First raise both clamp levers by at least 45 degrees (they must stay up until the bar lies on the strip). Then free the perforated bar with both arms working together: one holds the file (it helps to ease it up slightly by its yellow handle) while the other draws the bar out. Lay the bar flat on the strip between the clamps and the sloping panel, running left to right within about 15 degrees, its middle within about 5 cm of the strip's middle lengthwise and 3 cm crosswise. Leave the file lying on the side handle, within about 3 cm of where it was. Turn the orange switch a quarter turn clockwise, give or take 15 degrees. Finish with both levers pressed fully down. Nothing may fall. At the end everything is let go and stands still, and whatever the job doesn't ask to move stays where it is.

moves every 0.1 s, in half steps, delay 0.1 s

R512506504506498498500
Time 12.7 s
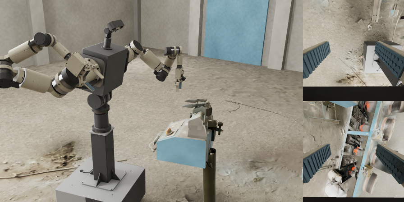C519 R437601600573563474559422479076e322578610 L549679815500600500466500406076e526642855

R524512508511494496500
R549526518524486489500
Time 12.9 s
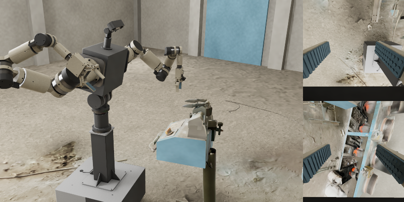C519 R439601601575562476558422477076e323578608 L549679815500600500466500406076e526642855

R574538526533482486500
R589550533541480483500
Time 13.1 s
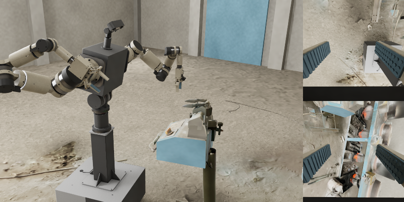C519 R448605604580559491555422471076e327583600 L549679815500600500466500406076e526642855

R597558539546478479500
R597562543546478479500
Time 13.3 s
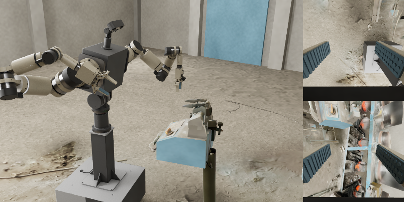C519 R456609607584555503552422464076e331589593 L549679815500600500466500406076e526642855

R594564549544480480500
R592564554543486478500
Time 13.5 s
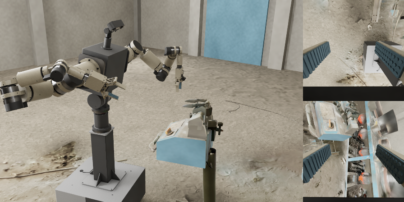C519 R467616611587545518548425456076e338600585 L549679815500600500466500406076e526642855

R588564555540492477500e572634463
R587562562540496475500
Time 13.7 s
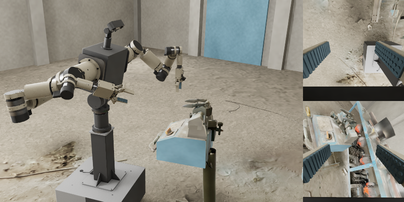C519 R480624618591531529542429444076e347616580 L549679815500600500466500406076e526642855

R585560569542500474500
R579560576542504476500
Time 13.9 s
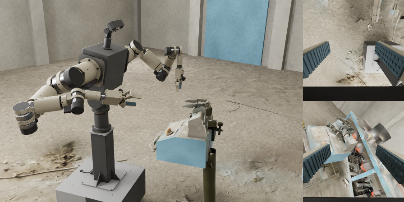C519 R487629623593520532536433436076e353627579 L549679815500600500466500406076e526642855

R576558579543506478500
R573554584542512480500
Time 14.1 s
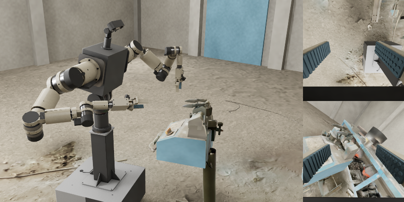C519 R496635631595505532529441425076e362639580 L549679815500600500466500406076e526642855

R570554587541520483500e602620563
R566562593541526489500
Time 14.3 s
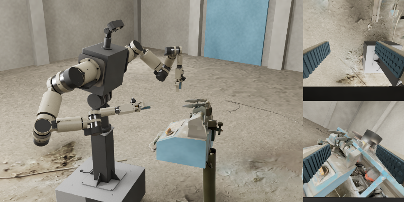C519 R504640639596493525519451415076e372651585 L549679815500600500466500406076e526642855

R560552600540528494500
R554546606538530499500
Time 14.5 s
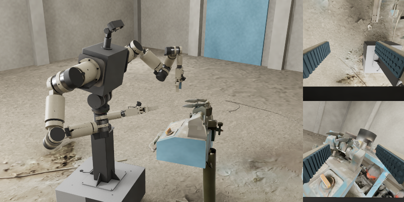C519 R511646648598486513507464407076e383665598 L549679815500600500466500406076e526642855

R549542610537530501500
R543538612536534506495
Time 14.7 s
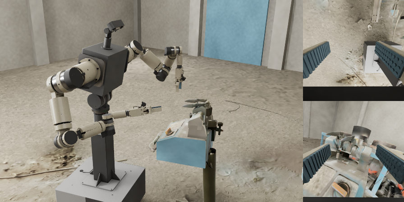C519 R516651659599486499495477403076e393676616 L549679815500600500466500406076e526642855

R537534614534538511495
R533522601528536513487
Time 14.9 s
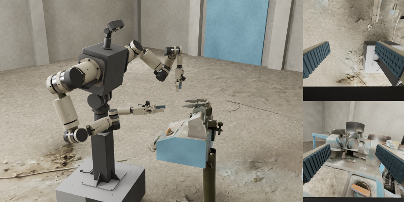C519 R521656670598490483482490402074e401680638 L549679815500600500466500406076e526642855

R531516585522532513490
R531506544513516506492
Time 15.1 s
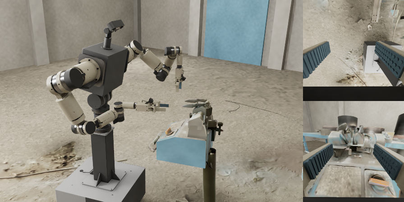C519 R524659680595497469469497405067e407678657 L549679815500600500466500406076e526642855

R531498508
R517498494
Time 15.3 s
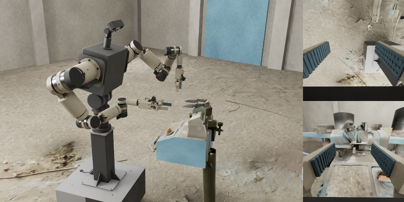C519 R528659684594500465465500406063e411675665 L549679815500600500466500406076e526642855

R503498497
hold
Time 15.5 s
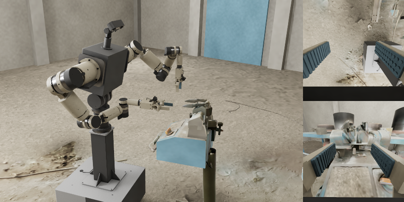C519 R529659683594500465465500406062e412675665 L549679815500600500466500406076e526642855

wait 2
R512500493
R524500489
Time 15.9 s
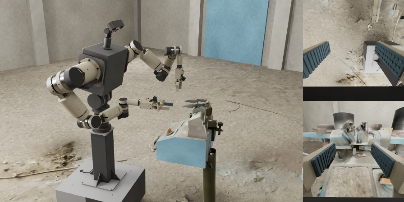C519 R529659683594500465465500406062e413675665 L549679815500600500466500406076e526642855

R547496478
R568494471
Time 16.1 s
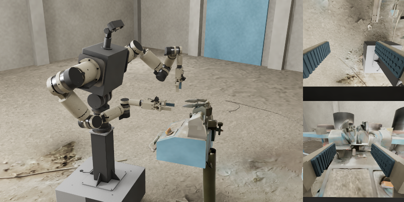C519 R535659681594500465465500406062e416673664 L549679815500600500466500406076e526642855

R577492466e566470470
R579494465e567466467
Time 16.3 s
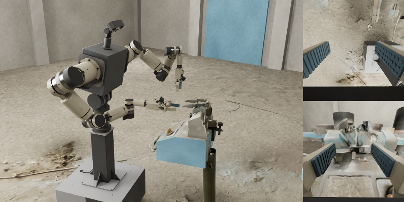C519 R541659678594500465465501406062e421671662 L549679815500600500466500406076e526642855

R559480474
R536472483
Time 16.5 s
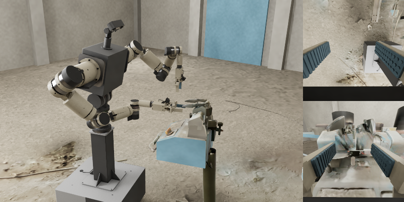C519 R549658675594500465465500406062e427668659 L549679815500600500466500406076e526642855

R516464492
R502456499
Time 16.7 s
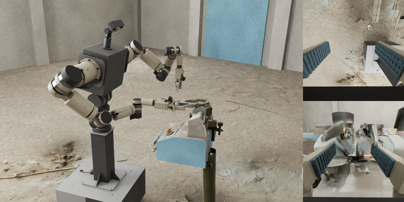C519 R552653673594500465465500406062e430666659 L549679815500600500466500406076e526642855

R500450500e521484488
R502444499e526480484
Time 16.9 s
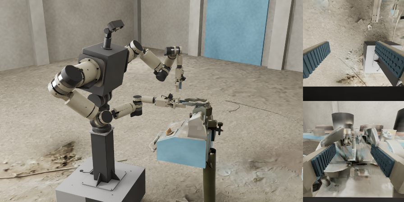C519 R552650673594500465465500406062e431665659 L549679815500600500466500406076e526642855

R508436499
R514436497
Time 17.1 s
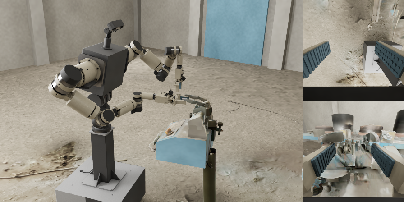C519 R552644673594500465465500406062e434663657 L549679815500600500466500406076e526642855

R521440492
R526446490
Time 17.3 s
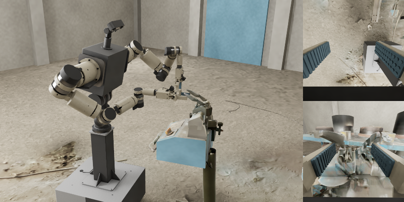C519 R554637672594500465465500406062e437660658 L549679815500600500466500406076e526642855

R523458492
R517470494
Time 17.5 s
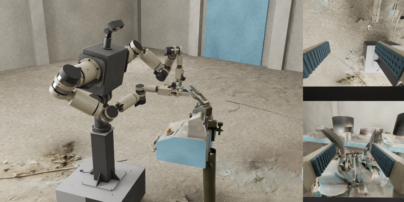C519 R557632671594500465465500406062e440658658 L549679815500600500466500406076e526642855

R509486497e514486491
R502496499e509492488
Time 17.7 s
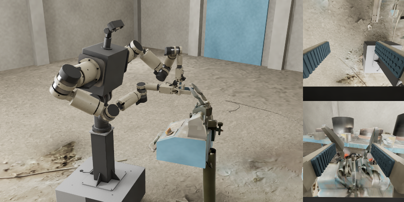C519 R558630671594500465465501406062e441656657 L549679815500600500466500406076e526642855

hold
hold
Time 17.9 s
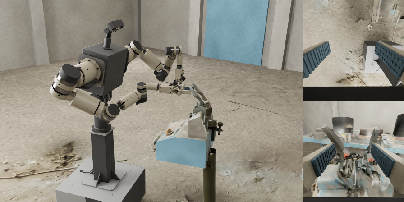C519 R558630671594500465465500406062e442655656 L549679815500600500466500406076e526642855

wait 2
R487500505 L500508489494498502500
R475502507 L501516478489496504500
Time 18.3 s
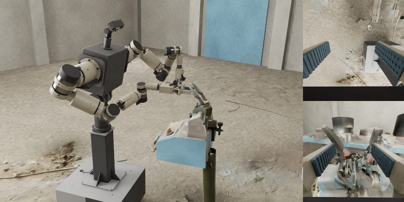C519 R558629671594500465465501406062e442655656 L549679815500600499466499406076e525643855

R449518506507496502500 L502534452476494509500e488510526
R426532506515494501500 L504548430464490513500e480526527
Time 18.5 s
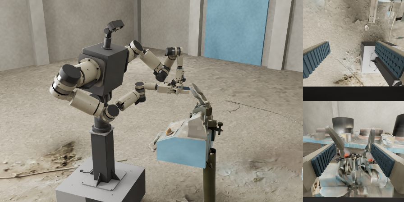C519 R554630672594500466466502406062e440658656 L549682810498600492468491406076e524644856

R421560486537486501500 L507560421458486509500
R423582469555478503500 L508568405451482507500
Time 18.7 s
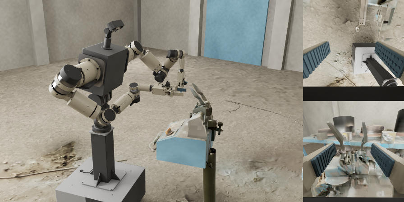C519 R543636672596504472471515405062e430666653 L551689800494596472474472408076e520650859

R420590457559478504494e393572424 L505568402448480504500
R420590457559478504494e379560421 L502568401447480500500
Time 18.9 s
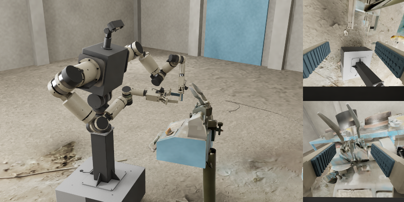C519 R537643669597510480478531408062e422672647 L551694791495591458480458412076e514657859

R420590457557478505494 L490564403445480497500
R420590455559480504500 L481560407443478495500
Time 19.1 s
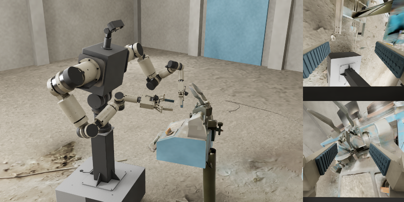C519 R528652665599514492486551415057e409678639 L552701780500580440485440421076e504667858

R420590455559480504500 L467546416443476495500
R418590456557478505500 L455536425445474497500
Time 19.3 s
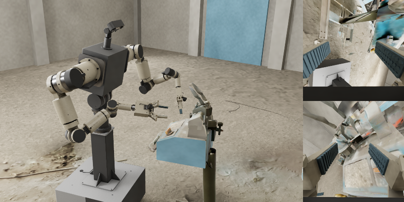C519 R520661661599515504492569428056e392681631 L550706770508564424489424435076e489677856

R418590456557478505495 L444524435447470496500
R420590455557480505495 L438514446448468498500
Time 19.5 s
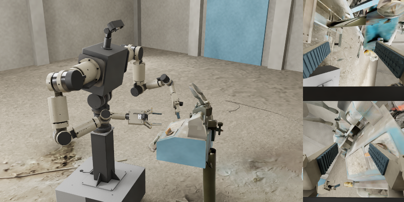C519 R511670657598514516497584445055e376680625 L545709762518546413493413452076e472683853

R419590453557480505494 L433508456451464499500
R419588453559478504500 L431508463453458500500
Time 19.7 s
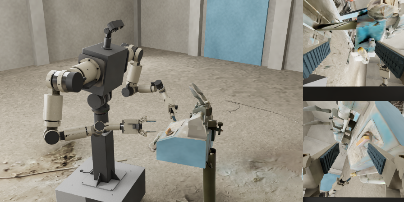C519 R503679653596510528500594465051e363677622 L539709756530528409496405469076e453685848

R434586460551482505500 L425506451458456501500
R448586468540486505500 L418506438465454502500
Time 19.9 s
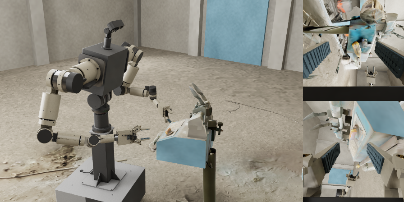C519 R493691647592503538501600491049e357673617 L529709750549508413499401490076e434682839

R470586483522492503494 L450502429475466503500
R488586491504498501494 L485500425482476504500
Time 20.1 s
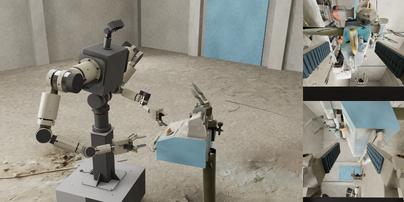C519 R489700645591500542500600500048e358673617 L523710742560501420500400499076e425677828

R497560499500500500495 L508496446491488503500e514498467
R500538500 L519498470e526516514
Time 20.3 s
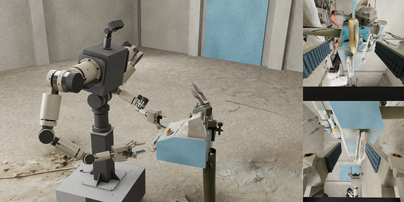C519 R489706645591500542500600500044e360674618 L523709737564498423501400503076e425676822

R500518500 L507500485
R500504500 L501498497
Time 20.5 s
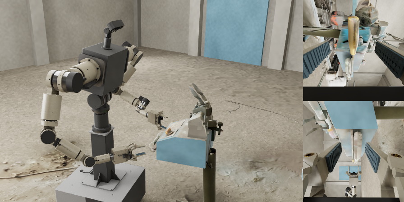C519 R488709645591500542500600500044e361675619 L525709734564498423502400504076e427677824

hold
hold
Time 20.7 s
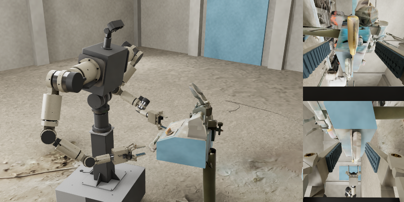C519 R489709645591500542500600500044e362675619 L525709734564498423502400504076e427677824

hold
L507500485500500500481
L514500469500500500482
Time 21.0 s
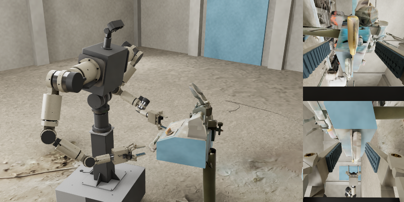C519 R489709645591500542500600500044e362675619 L525709734564498423502400504074e427677823

L524498461499500498470
L530498459499500498482e545514496
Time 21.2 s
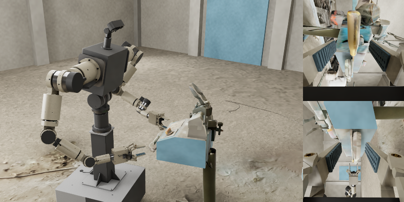C519 R489709645591500542500600500044e362675619 L528710729564498423501400504053e431678821

L527496464500500500481e543518508
L519498472502502499490
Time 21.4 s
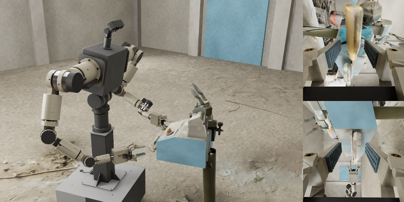C519 R489709645591500542500600500044e362675619 L530709726564498424501400504042e435679820

L512498485500500500460
L505498496500500500465
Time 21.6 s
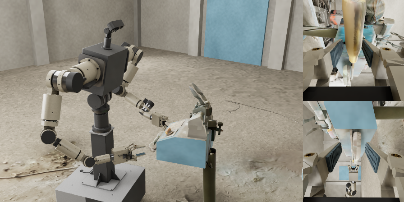C519 R489709645591500542500600500044e362675619 L532709723564498423501400503030e437680820

L500500500500500500475
L500500500500500500475
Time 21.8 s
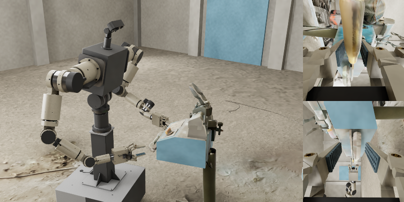C519 R489709645591500542500600500044e362675619 L532709723564498423501400503026e438680820

L500500500500500500475
L500500500496500501490
L500500500492500503490
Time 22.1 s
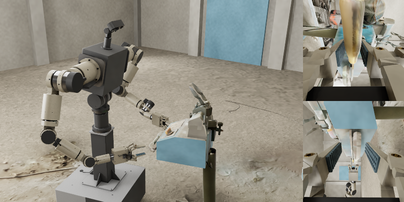C519 R489709645591500542500600500044e362675619 L532709723564498423502400504026e438680819

L500500500491500503490e516506509
L500500500489500504490e520508514
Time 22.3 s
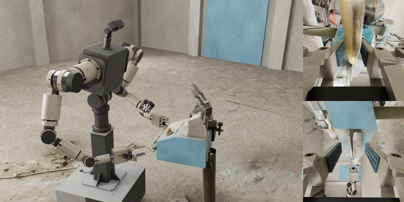C519 R489709645591500542500600500044e362675619 L532709723564497423503400507026e438680819

L500502500489500504490
L503502501491500503490
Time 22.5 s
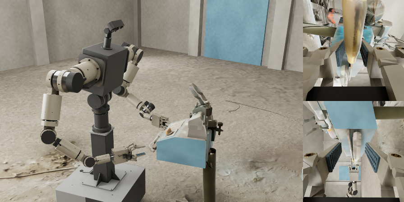C519 R489709645591500542500600500044e362675619 L532709723564494423504401512026e441681820

L503500501491500503490
L501500502491500503490
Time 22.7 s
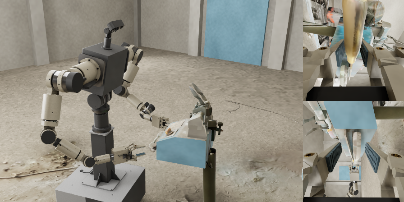C519 R489709645591500542500600500044e362675619 L532710723564492424505401515026e441681819

L500500500494500502490e515506512
Le512508515
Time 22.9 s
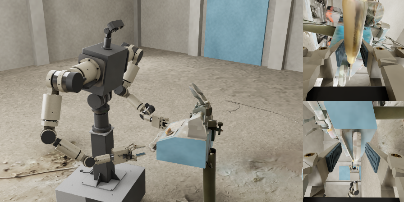C519 R489709645591500542500600500044e362675619 L532710723564491424506402516026e442681820

hold
hold
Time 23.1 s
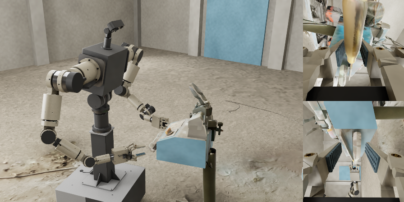C519 R489709645591500542500600500044e362675619 L532710723564491424506402517026e443681821

hold
hold
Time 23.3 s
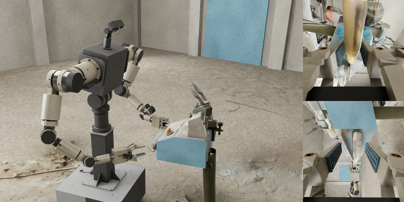C519 R489709645591500542500600500044e362675619 L532710723564491424506402517026e443681821

hold
hold
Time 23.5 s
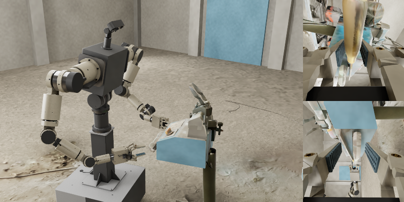C519 R489709645591500542500600500044e362675619 L532710723564491424506402517026e443681821

hold
R510506509494500502500
R519514517489500504500
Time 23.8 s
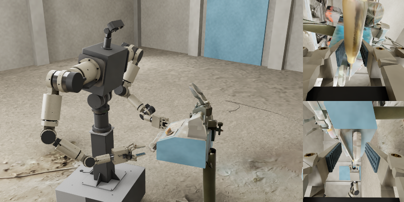C519 R489710645591501542499600499044e362675619 L532710723564491424506402517026e443681821

R532514522487500505500
R542514527487500505500
